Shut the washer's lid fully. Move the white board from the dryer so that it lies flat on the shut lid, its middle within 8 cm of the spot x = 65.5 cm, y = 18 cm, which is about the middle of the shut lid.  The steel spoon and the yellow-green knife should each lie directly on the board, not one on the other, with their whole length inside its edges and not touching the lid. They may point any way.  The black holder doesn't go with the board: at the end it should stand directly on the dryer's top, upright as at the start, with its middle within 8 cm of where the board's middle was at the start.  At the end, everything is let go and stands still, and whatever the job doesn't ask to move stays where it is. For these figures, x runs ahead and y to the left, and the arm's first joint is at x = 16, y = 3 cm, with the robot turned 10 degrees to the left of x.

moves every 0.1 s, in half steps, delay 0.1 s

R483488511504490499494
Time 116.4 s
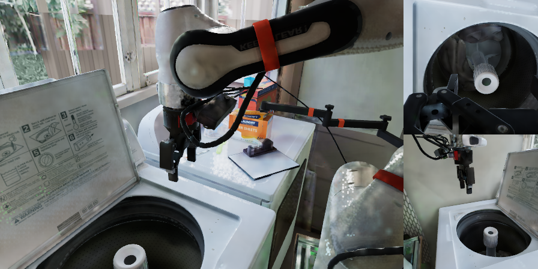C525 R489590386500600499458499409088e599509339

R468476524508480497494
R444458543514466494495
R424446557518456493500
R411438567520452491500
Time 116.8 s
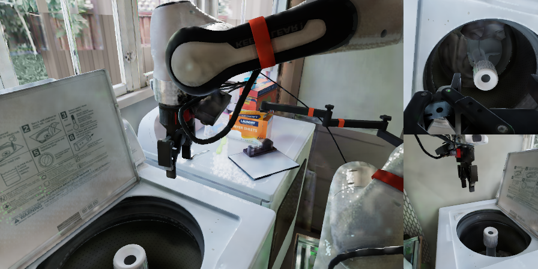C525 R485586389500600504469503405082e595508341

R406436570521448490500
R407436571523448489500
R408434570523448486500
R411434570523448486500
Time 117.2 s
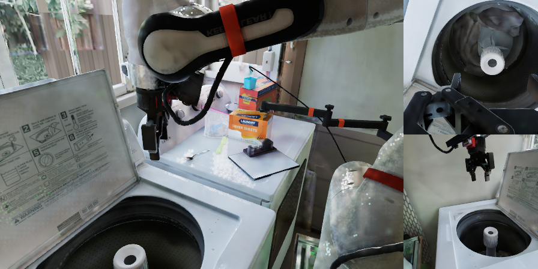C525 R472578398500599514494514401082e585505346

R410432568523448486500
R410432568521448487500
R410430568521448487500
R411430570521448487500
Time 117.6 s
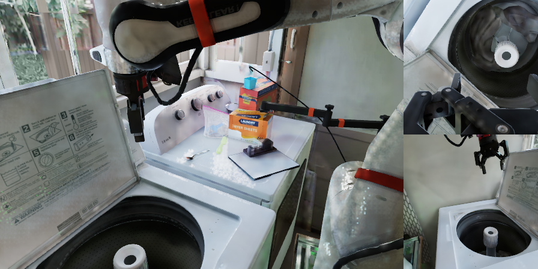C525 R460569407498597525520524405082e575504350

R411430570524450487500
R410430571524450487500
R408432570524450487500
R407432568523448489500
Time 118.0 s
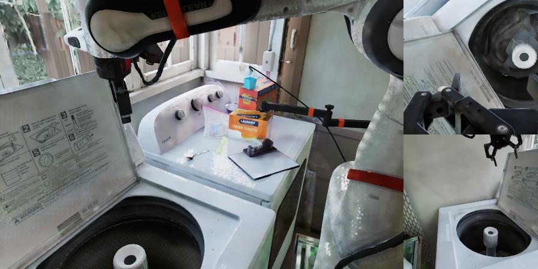C525 R448560416495594534544533417082e565505354

R406432570523448489500
R406434570523452491500
R406438570521456493500
R413446566520464494500
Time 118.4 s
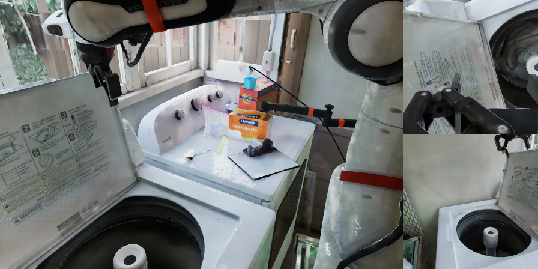C525 R437552423490591541564537433082e556507357

R410456568520470497500
R407460571518474498500
R403464573520476500500
R421470563516482501500
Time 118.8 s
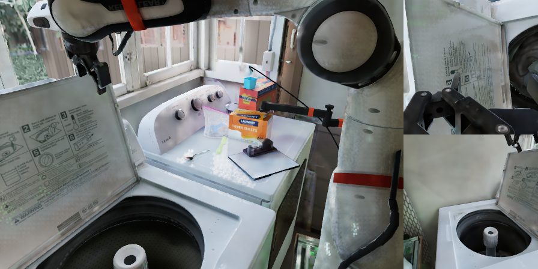C525 R426548430485588546573541446082e548510360

R418478563516488501500
R416480566516494504500
R406482573517496506500
R420484561514498506500
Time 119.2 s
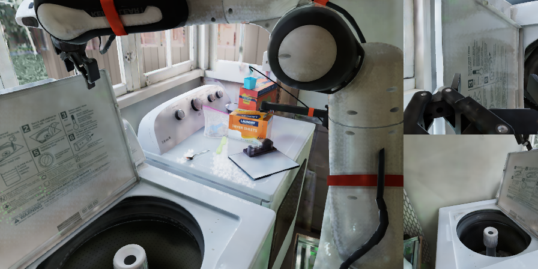C525 R416546437483585550575544451082e539514364

R421502560513498504500
R427512557513500504500
R430516554511500506500
R439512547511500506500
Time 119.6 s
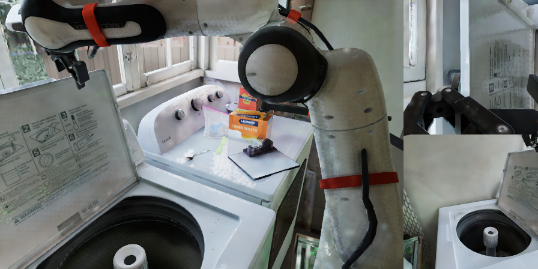C525 R408550443482583553575546452082e531520367

R455514537510500504500
R468514527509500506500
R476514521507500504500
R485510518506500506500
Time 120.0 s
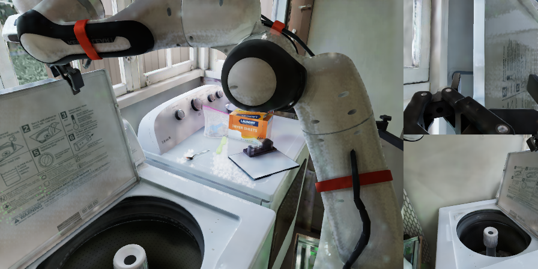C525 R403554446481582554575548454082e526523369

R489510517506502506500
R490510516504502504500
R493514516506502503500
R493514516506502503500
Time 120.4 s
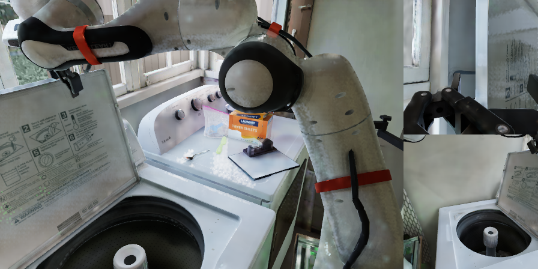C525 R402556446481582554575548454082e526524370

R494512514506502503500
R496508513504502504500
R496502513504502504500
R497496511504502504500
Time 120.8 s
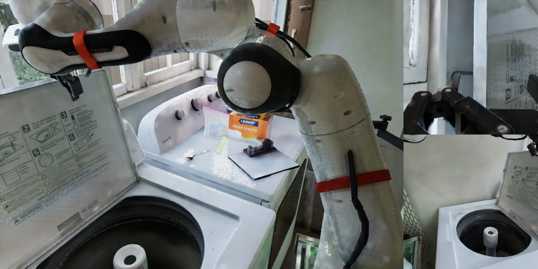C525 R401558447481582554575548454082e525524370

R497496511504502504500
R497494511504502504500
R497494511504502504500
R499496510
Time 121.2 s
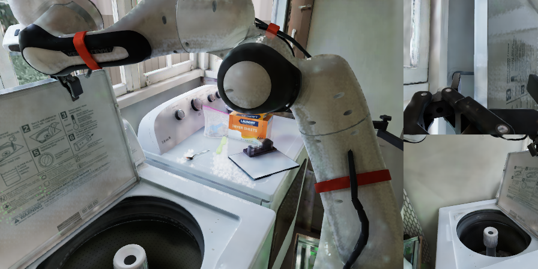C525 R401558447481581555574549454082e525524370

R500498506
hold
hold
R527496484504500501464
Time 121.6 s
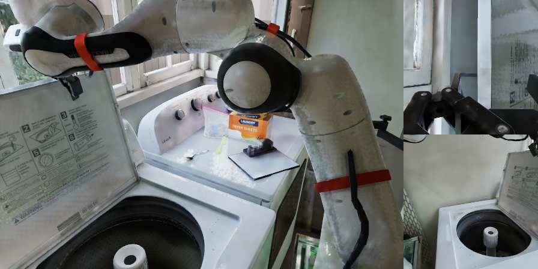C525 R401558448480580556574550454082e526523369

R554490469506502500464
R565490460506502500465
R583486447506504500476
R594486439506504500486
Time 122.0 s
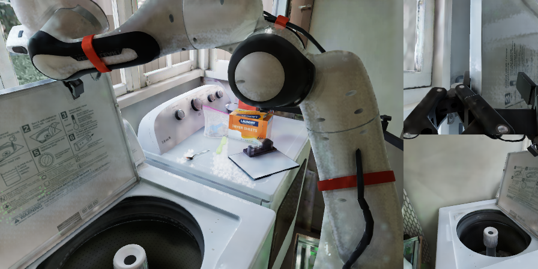C525 R405556446479578560572553456050e532519367

R608494433504504499500
R596502440
R597504439504504499500
R599506440506504500500
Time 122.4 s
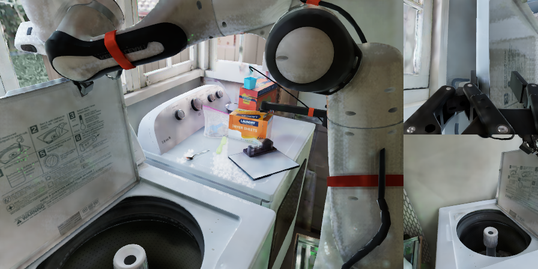C525 R416554439480576562571555456046e544512362

R603506436508504500500
R587508446506504500500
R590510443506504500500
R592508444507504501500
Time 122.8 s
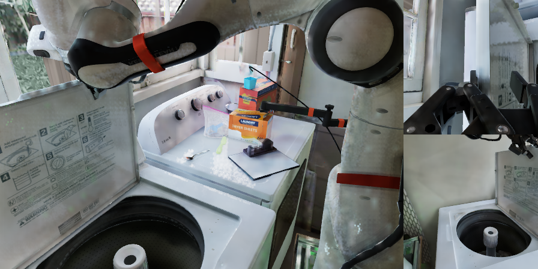C525 R427554432481573566570557457046e555507357

R596506443509504503500
R580502453507504501500
R582506451507504501500
R585512451509506503500
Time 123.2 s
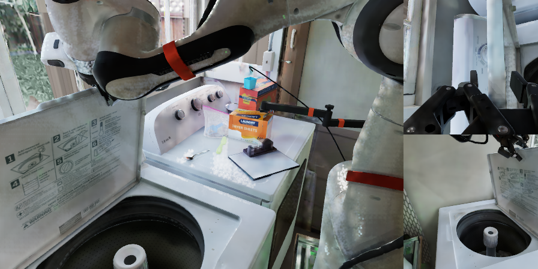C525 R438556425482570569569559458046e567505353

R589516450511506503500
R575512459510506501500
R575516459510506501500
R576522460510508501500
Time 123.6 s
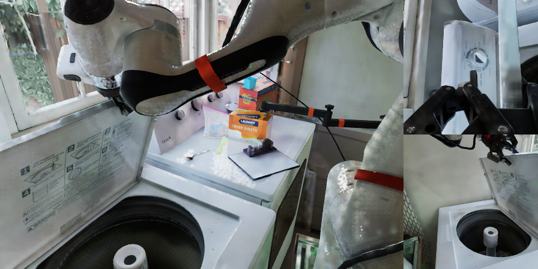C525 R449560419483567572568561459046e577504349

R579526457513508501500
R568520466511508500500
R568522466511508500500
R569524467513508501500
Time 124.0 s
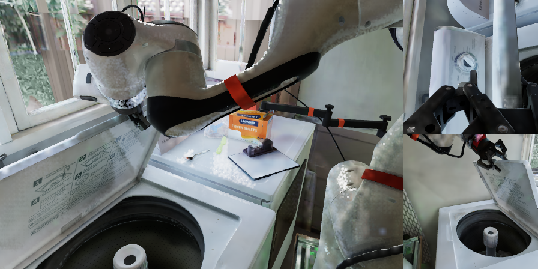C525 R458566413485564575567563459046e585505345

R572530464513510501500
R559522471513508501500
R558524473513508501500
R556526474513508501500
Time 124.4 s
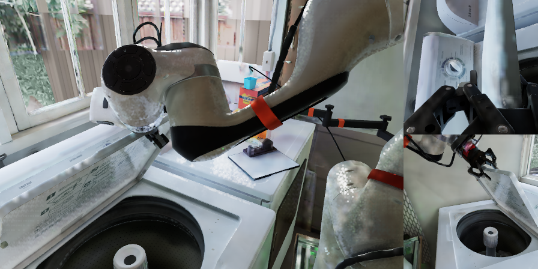C525 R468574408488561578566564460046e592507343

R559532471514510503500
R547522479511508503500
R547524479513508504500
R545526480513510504500
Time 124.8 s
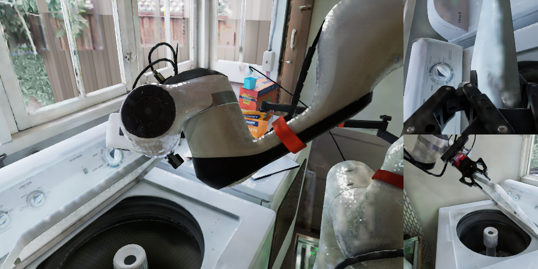C525 R477582403491558581564566461046e597508340

R548532477516510504500
R535522484514508503500
R532526484514508503500
R530528484514508506500
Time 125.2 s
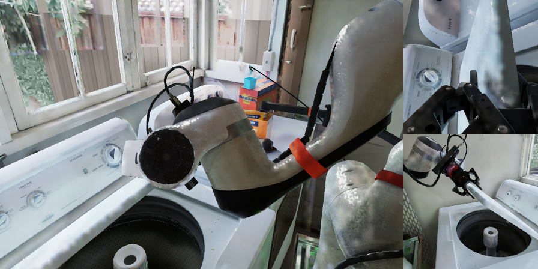C525 R485592398494554584563567461046e599509339

R531534483517510506500
R520520489514508506500
R518522490516508504500
R515524490516510504500
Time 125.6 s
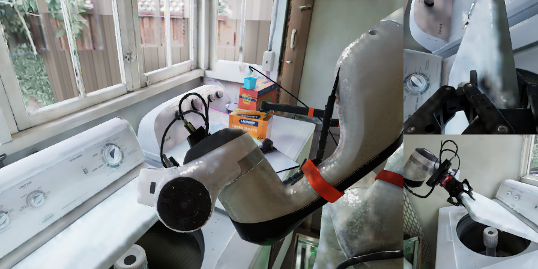C525 R492603394497551586561569462046e598509338

R517530489518510504500
R510518493516510504500
R507522493516510504500
R504524493517510506500
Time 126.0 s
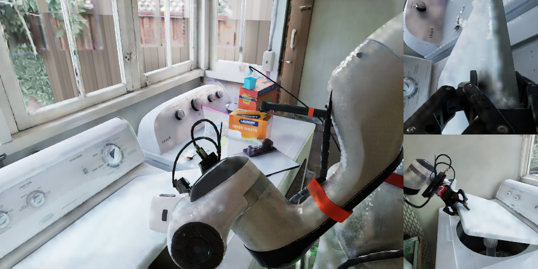C525 R498613391499547588560571462046e593507337

R506532491520510506500
R496520496518508504500
R493524496518508504500
R486528497518510504500
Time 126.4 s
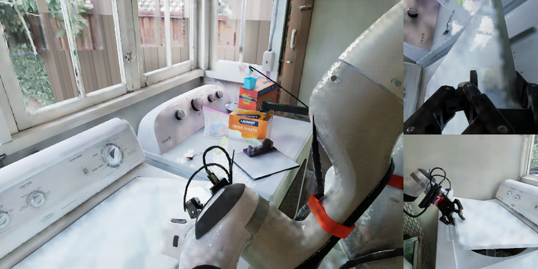C525 R504624389502544590558573463046e582506338

R487530496520510503500
R486520497518510501500
R483518497517510500500
R477510500517508500500
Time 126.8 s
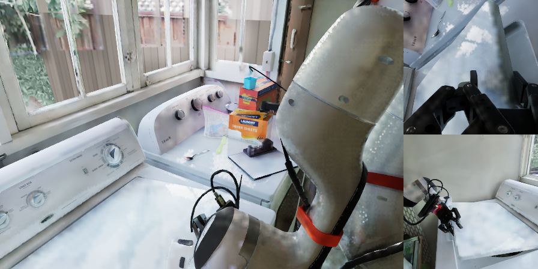C525 R508635387505542591556574463046e568505341

R473502502517506500500
R470496504517506500500
R469488506518504501500
R466480506518504501500
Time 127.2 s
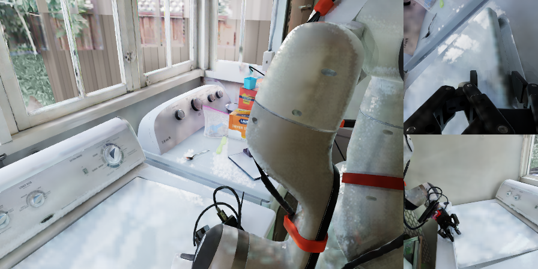C525 R510642386508541591556574462046e556507344

R465476507517504503500
R465472507517502503500
R466480506514502503500
R468486507511502503500
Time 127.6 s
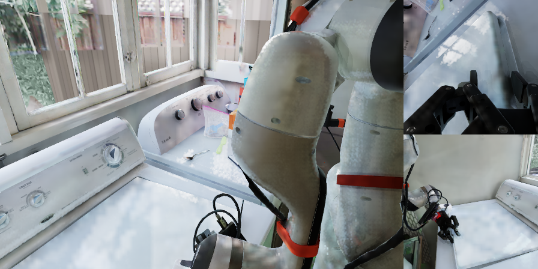C525 R510643386509538592556575464046e551508345

R468488507511502503500
R468490507510502504500
R468490507509502503500
R468490507507502504500
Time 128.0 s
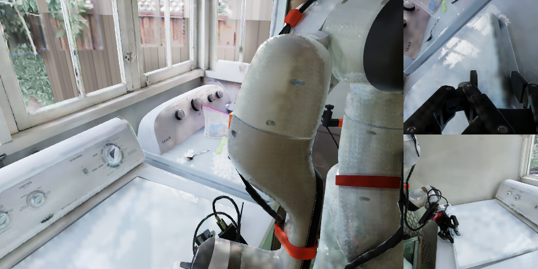C525 R510642386509536593556575465046e549509345

R468490507507502504500
R468490507507502504500
R468490507507502504500
R468490507507502504500
R468490507507502504500
R491490497507502504512
R515488487506502506512
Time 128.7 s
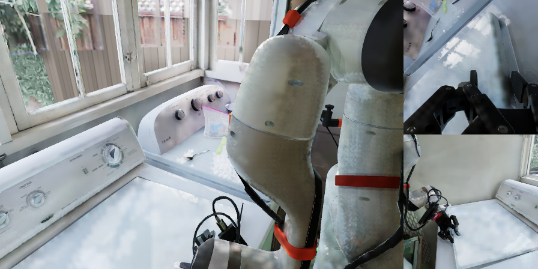C525 R510642386509535593556575466047e550509345

R537466494506512503510
R559452497501520501500
R562444525499526499500
R548436553494526494500
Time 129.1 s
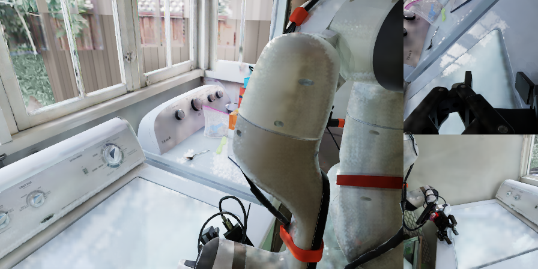C525 R516639386515534593553577464058e554508344

R536438575490524493500
R526452565490520493500
R524466569486518492500
R522478575483514489500
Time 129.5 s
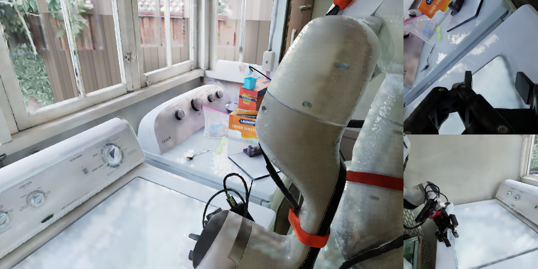C525 R521633396524536590551574457058e565505343

R523484588480512486500
R516486578484508487500
R516486581484508487500
R515486585484508487500
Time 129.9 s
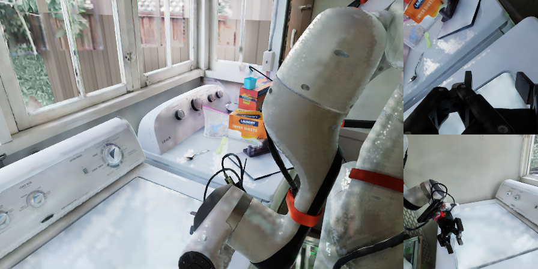C525 R525633407531542585552568448058e570505344

R516486595483508486500
R513486581486506489500
R512484585486508489500
R509484588486508489500
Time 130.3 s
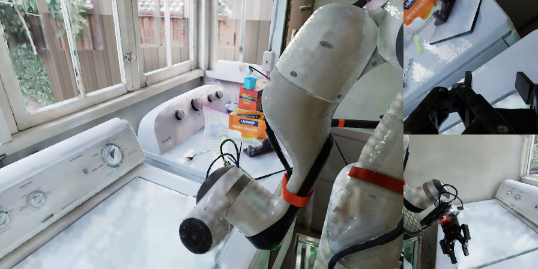C525 R529634418537546581554561441058e571505346

R508482600484508487500
R506482588486508489500
R508484592486508489500
R508488595484508487500
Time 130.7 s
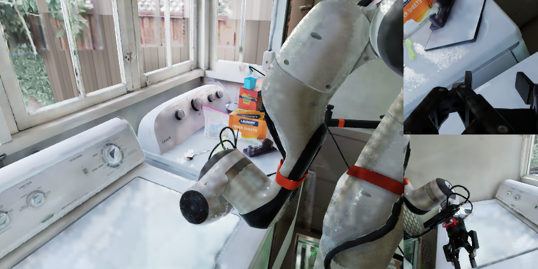C525 R533633429542549576554554435058e571504349

R511490606484508487500
R506490593486508489500
R509492596486510489500
R510490600487508487500
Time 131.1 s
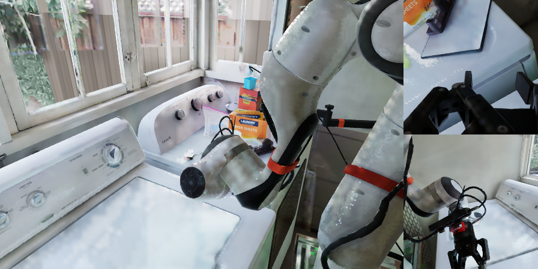C525 R536632440547553571553548430058e569505353

R513490612486508486500
R510492598489508489500
R512492602486508489500
R515492605486508489500
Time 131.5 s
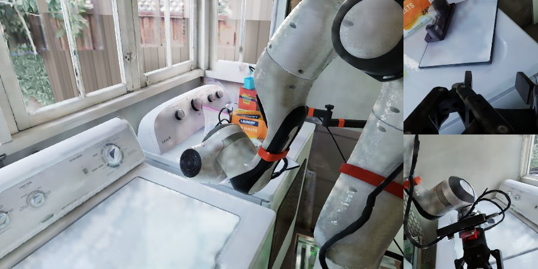C525 R539632451552555566552541425058e566505359

R518490613484510487500
R515490599487508490500
R515492602486510489500
R516494603484510490500
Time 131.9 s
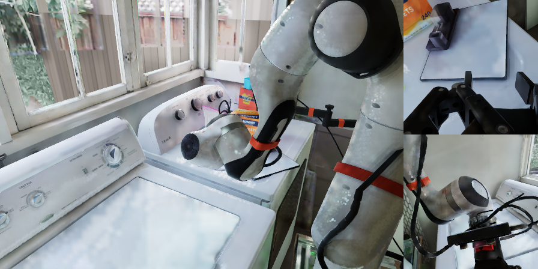C525 R542631463556556561551535421058e563507365

R519494609483512489500
R516496592484512490500
R519496595482512490500
R519496597482512490500
